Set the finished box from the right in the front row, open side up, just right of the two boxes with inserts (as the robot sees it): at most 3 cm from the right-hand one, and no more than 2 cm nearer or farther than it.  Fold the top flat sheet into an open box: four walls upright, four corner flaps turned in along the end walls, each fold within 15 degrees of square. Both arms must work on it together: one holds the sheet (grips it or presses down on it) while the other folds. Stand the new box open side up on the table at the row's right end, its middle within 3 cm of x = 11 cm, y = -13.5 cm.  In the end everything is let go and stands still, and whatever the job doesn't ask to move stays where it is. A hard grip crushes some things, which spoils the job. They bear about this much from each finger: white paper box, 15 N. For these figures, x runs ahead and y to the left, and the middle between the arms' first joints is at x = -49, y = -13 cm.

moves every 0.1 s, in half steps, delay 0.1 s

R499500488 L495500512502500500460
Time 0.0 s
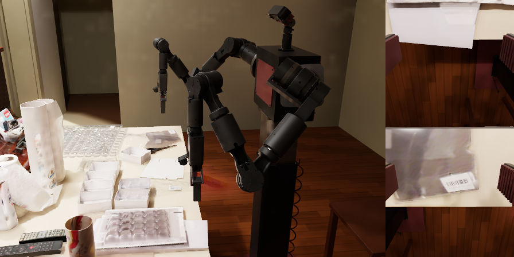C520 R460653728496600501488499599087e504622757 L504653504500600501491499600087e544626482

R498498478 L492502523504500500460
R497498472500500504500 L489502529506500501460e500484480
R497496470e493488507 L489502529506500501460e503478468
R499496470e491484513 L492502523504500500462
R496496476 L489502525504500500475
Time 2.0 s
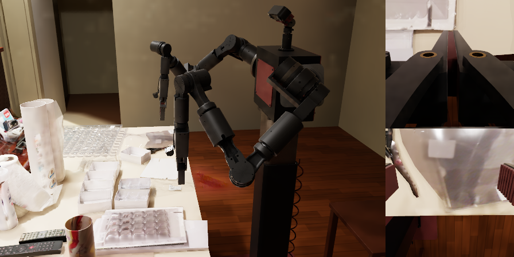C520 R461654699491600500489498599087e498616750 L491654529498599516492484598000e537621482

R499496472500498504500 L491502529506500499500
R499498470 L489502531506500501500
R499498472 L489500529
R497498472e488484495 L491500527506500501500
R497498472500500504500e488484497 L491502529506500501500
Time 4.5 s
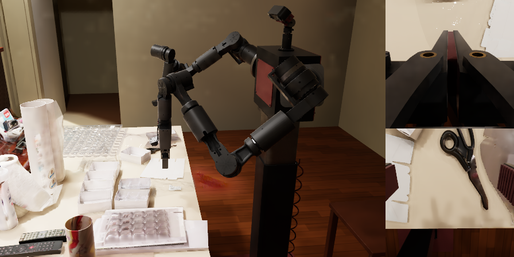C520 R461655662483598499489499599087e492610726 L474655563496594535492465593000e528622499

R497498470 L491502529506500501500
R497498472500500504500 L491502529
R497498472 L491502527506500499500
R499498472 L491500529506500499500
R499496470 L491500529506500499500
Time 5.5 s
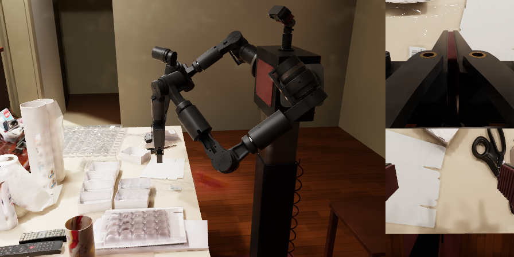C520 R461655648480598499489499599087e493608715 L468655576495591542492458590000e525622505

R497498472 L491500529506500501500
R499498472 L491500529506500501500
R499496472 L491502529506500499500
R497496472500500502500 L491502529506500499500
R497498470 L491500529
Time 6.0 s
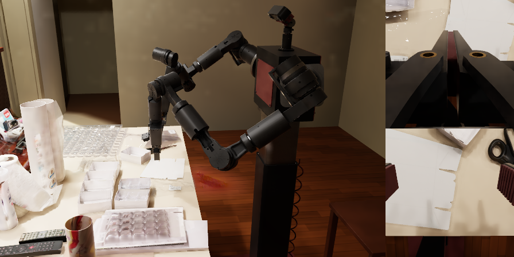C520 R461655641478598498489499599087e494607710 L465655582495589546493454588000e524622509

R499498470500500504500 L491500529506500501500
R499498472 L491500531506500501500
R499498472 L491502527506498499500
R498496484 L496500518
R497496486 L501500508
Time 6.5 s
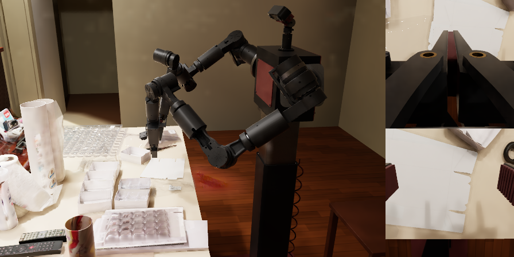C520 R461655634477597498489499599087e495605704 L462656589494587549492451587000e523622512

R496498481500500502500 L502500504
R496498480
R498496482 L504500502
R498496484498500502500
R497496486
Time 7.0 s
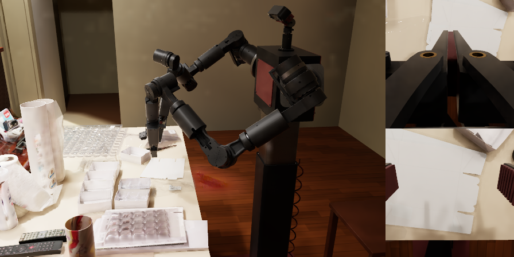C520 R461655630476597498489499599087e496604700 L462656589494587549492450586000e523622512

R497498488
R497498488
R497498490500500502500
R497496492
R497496492
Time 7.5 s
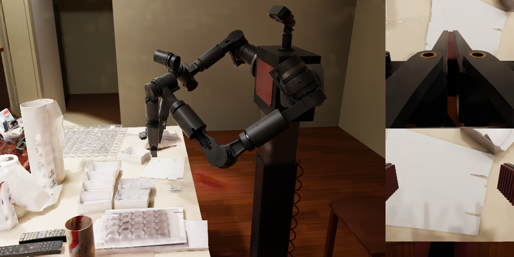C520 R461656627476597498489499599087e497603698 L462655589494587549492450586000e523622512

R497498492
R497498494
R497496494
R497496494
R496498496500500502500
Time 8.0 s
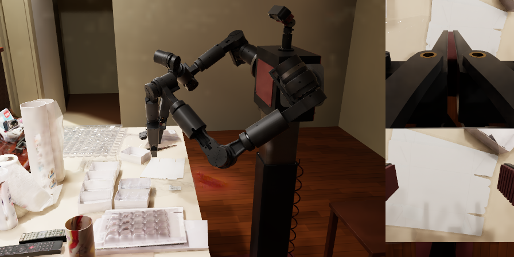C520 R461656625475597498489499599087e497602697 L462655589494587549492450586000e523622512

R496498496
R496496496
R496496496
R496498496
R498498496
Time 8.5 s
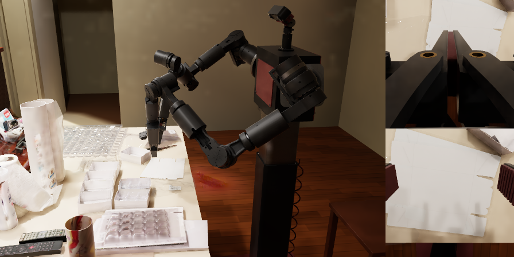C520 R461656623475597498489499599087e498602695 L462655589494587549492450586000e523622512

R496496496
R496496496
R496498496e505504494
R496498496
R498498498
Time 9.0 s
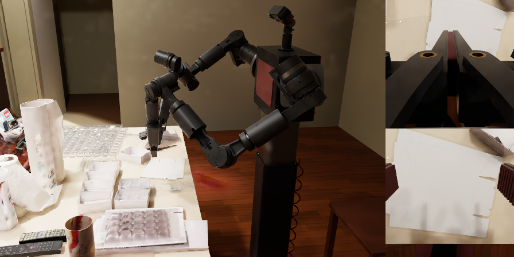C520 R461656622474597498488499599087e498602694 L462655589494587549492450586000e523622512

R498496500
R496496500
R496498502
R496496502
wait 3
R510506499496502498460 L503506508500502500500
R522510498492504495460 L508512519500504500500
R526514499491502493460 L510516523
R526512497491502491460 L512516523500504500500
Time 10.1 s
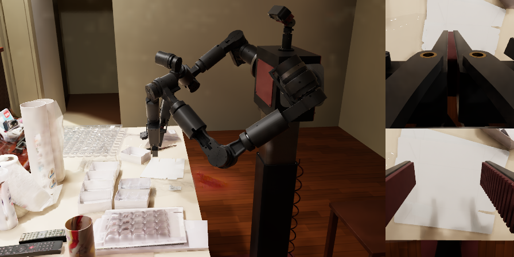C520 R464657621476597495490503599052e499604695 L463656592495586550493450586000e523622513

R526512497491504491460 L512516523
R526512497491502491472 L510516523500504500500
R516508500494500495489 L507510515
R516508500494502495500 L507510515500504500500
R522510498493504493500 L508512519
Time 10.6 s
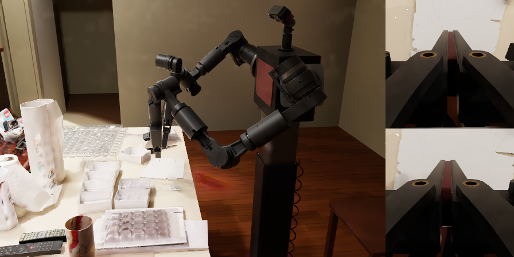C520 R470659620483598488492510599000e501610698 L465660597497586550496450586000e525624516

R526512499493502491500 L510516523500504500500
R526512499493502491500 L512516523
R526514497491504491500 L512516523500504500500
R526514497491504491500 L512516523
R516508500494502495500 L505510513
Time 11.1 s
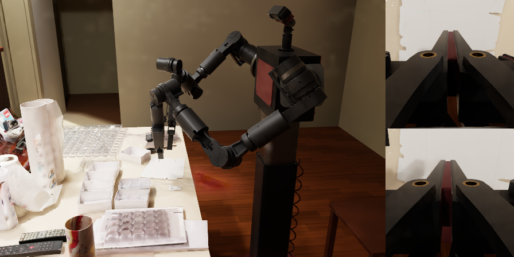C520 R476662620489598482496518598000e503615701 L467664602498586550499450586000e526625518

R516506500494500495500 L507510513500504500500
R522510498493502493500 L508512519
R526514497491504491500 L510516523500504500500
R524512496491502491500 L510516523
R522510498493502493500 L510514521500504500500
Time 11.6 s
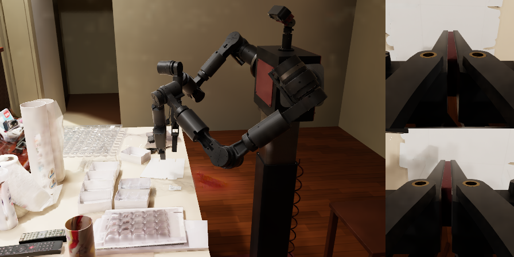C520 R482665619495597476499524597000e506620705 L469667607499586550502450586000e526626521

R520510498495502493500 L510512519
R518510498495502493500 L507510515
R510504499 L505514509
R504502500 L502516502
L500516500
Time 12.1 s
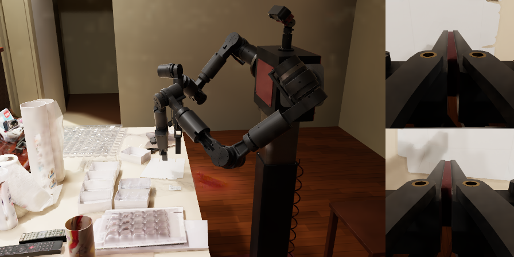C520 R485667619499596472502528596000e509624707 L471670611500586550503450586000e528627522

L500514500
L500514500
L500512500
L500510500e497496492
L500510500e497496492
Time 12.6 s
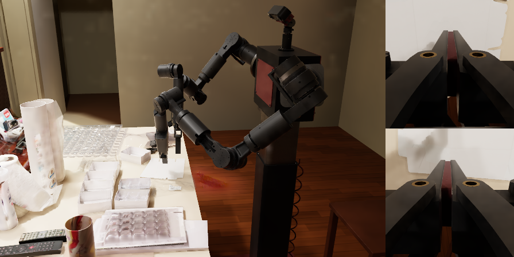C520 R485667619499596472502528596000e509624707 L471673611500586550503450586000e529628522

L500510498
L500508498
L500506500
L500506500
L500506500
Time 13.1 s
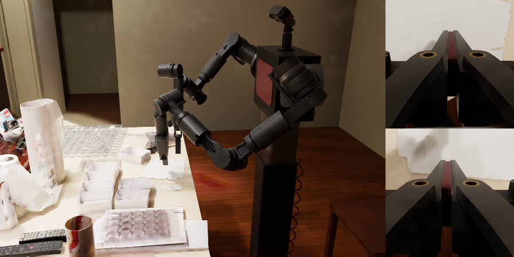C520 R485667619499596472502528596000e509624707 L471675611500586551503449586000e529628521

L500506500
L500506498
L500506498
L498506500
L498506500
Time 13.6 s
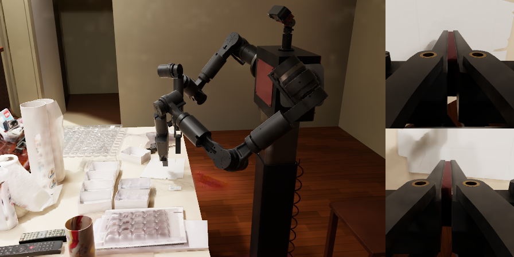C520 R485667619499596472502528596000e509624707 L471677611500586550503450586000e529629521

L500504500
L500504500
L500506500e495494493
L500506500e495496491
L500504498
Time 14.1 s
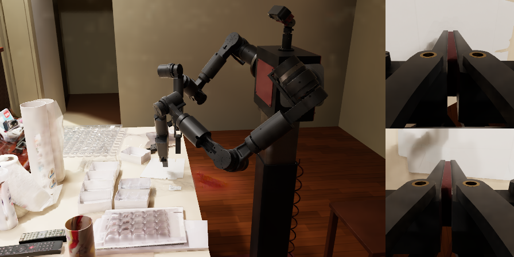C520 R485667619499596472502528596000e509624707 L471678611500586551503449586000e529628520

hold
hold
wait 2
R502508498 L500504500
R502514496 L500508498
R502518496 L500510498
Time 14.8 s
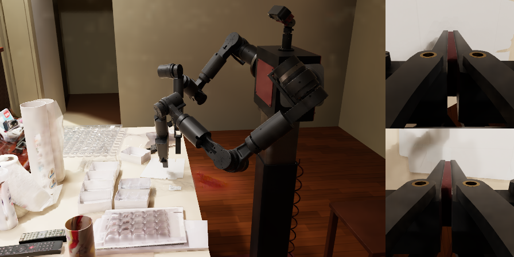C520 R485667618499596471502529596000e509624707 L471679611500586551503449586000e530629520

R502518498 L500510498
R502516498 L500508498
R502514498 L502508500
R502512498 L502508500
R502512498 L500506498
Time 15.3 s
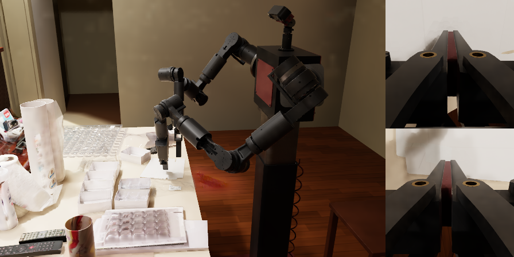C520 R486670618499596471502529596000e510625708 L471681611500586551503450586000e530629519

R502510498 L500506498
R502510498 L500504500
R502508500 L500504500
R502508500 L500504500
R500506500 L500504500
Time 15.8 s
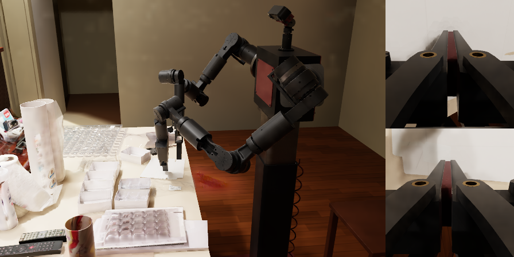C520 R486673617499596471502529596000e511626708 L471682610500586550503450586000e531629519

R500506498 L500504498
R502506498
R502506500 L500502500
R500504500 L500502500
L500504498
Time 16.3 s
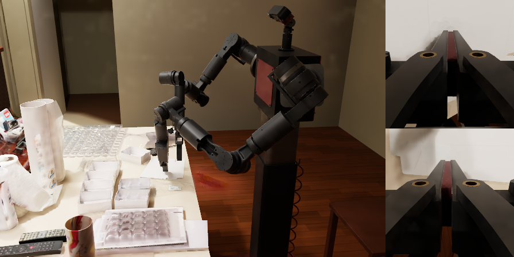C520 R487674617499596471502529596000e512627708 L471683610500586550503450586000e531630519

L502504498
L502506498
L502506498
L502504498
L502504496
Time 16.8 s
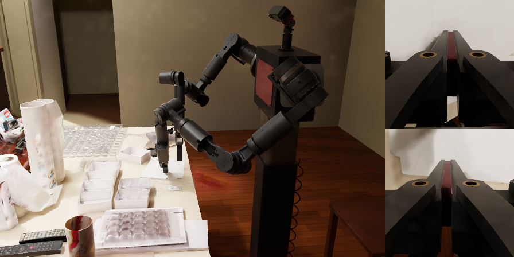C520 R487674617499596471502529596000e512627708 L472684610500586550503450586000e531630519

L502506498
hold
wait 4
R511506495500500502500
R521510492
R527512489500498504500
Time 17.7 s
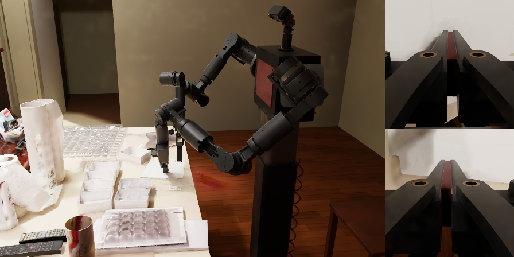C520 R488675617498596471502529596000e512627708 L472684610500586551503449586000e532630518

R525510488 L500504498
R525510488500500504500 L500504498
R519508492
R517516494
R515522493
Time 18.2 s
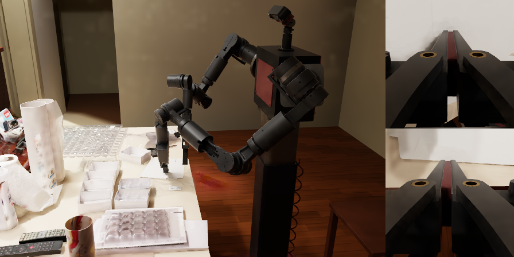C520 R493678614496596471500529596000e516630708 L472684610500586551503449586000e532630518

R517526496
R512518497
R506520499
R500526500
R500522502
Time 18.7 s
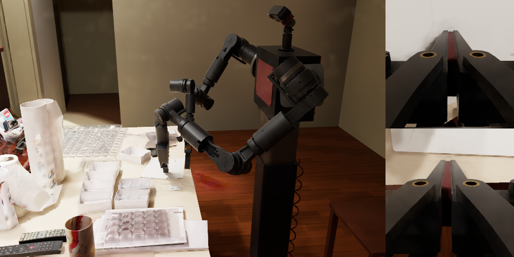C520 R496683613495595471501530596000e518632709 L472684610500586551503449586000e532630518

R502514500
R498504502
R491500505
R487498505
R487498505 L500504498
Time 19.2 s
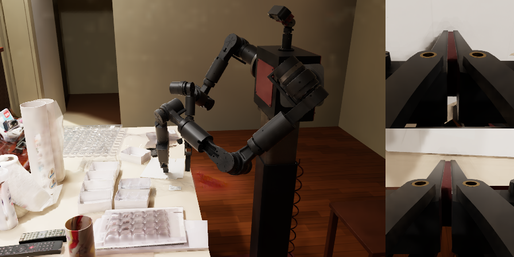C520 R496685613496595470500530596000e519632710 L472684610500586551503449586000e532630518

R490496503
R496496504
R498490502
R498484500
R494480499
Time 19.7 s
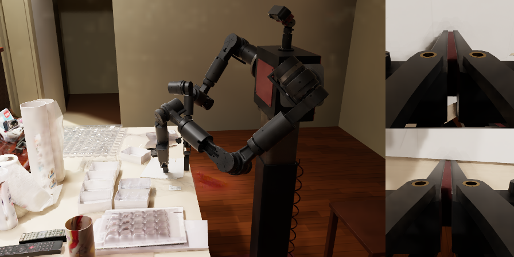C520 R495684614496596471500529596000e518632710 L472684610500586551503449586000e532630518

R494478499
R508486499500500502500
R520494500502500504500
R516508500501500506500
R506520499
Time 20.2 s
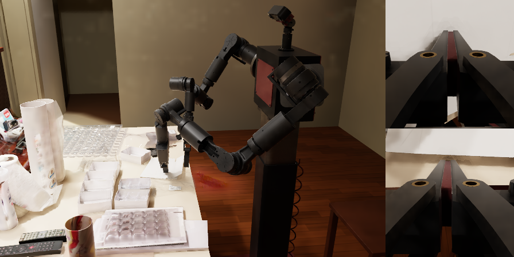C520 R495681614494596471500529596000e517631709 L472684610500586551503449586000e532630518

R492516501500500504500
R482506502499500506500
R484492500
R488484501502500504500
R486482501
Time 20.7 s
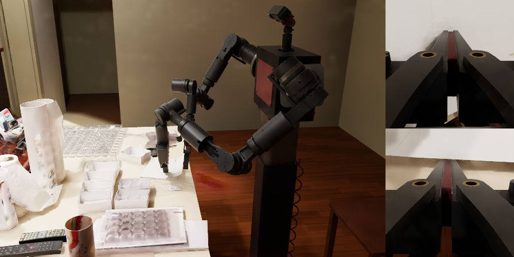C520 R494683614490595471499529596000e518632710 L472684610500586551503449586000e532630518

R484482500
R480484500
R476484502
R474488501499500494500
R474490501499500488500
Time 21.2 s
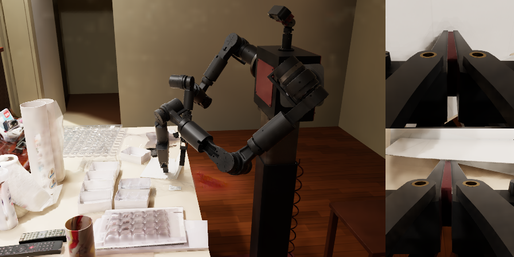C520 R489678614490595471498529596000e515629708 L472684610500586551503449586000e532630518

R482494502499502486500
R490494501499502486500
R496494500499500492500
R496492500
R503492510504500498500
